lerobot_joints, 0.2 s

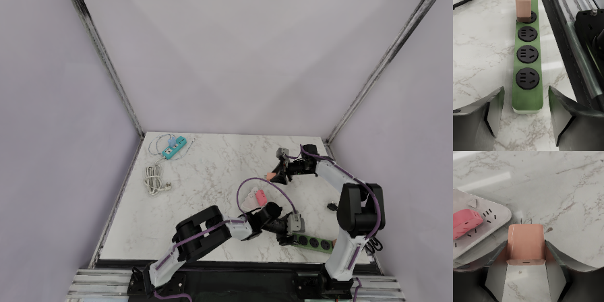R joints 1 117 85 -37 -57 -60, 426 -161 102, 16 86 -49, 97 -24 -9, 42. L joints -63 126 70 38 35 11, 170 -231 72, -16 -95 -26, -99 17 1, 54. Camera -41 72 876, 62 -1 -79, 2 -100 3
{"right_j1.pos": 1.2, "right_j2.pos": 117.1, "right_j3.pos": 84.7, "right_j4.pos": -36.9, "right_j5.pos": -57.3, "right_j6.pos": -59.5, "right_grip.pos": 49, "left_j1.pos": -62.9, "left_j2.pos": 126.4, "left_j3.pos": 69.6, "left_j4.pos": 37.9, "left_j5.pos": 35.2, "left_j6.pos": 11.2, "left_grip.pos": 63}

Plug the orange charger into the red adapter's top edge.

{"right_j1.pos": 7.8, "right_j2.pos": 108.7, "right_j3.pos": 86.2, "right_j4.pos": -36.6, "right_j5.pos": -30.2, "right_j6.pos": -36.5, "right_grip.pos": 0, "left_j1.pos": -62.9, "left_j2.pos": 126.4, "left_j3.pos": 69.6, "left_j4.pos": 37.9, "left_j5.pos": 35.2, "left_j6.pos": 11.2, "left_grip.pos": 62}
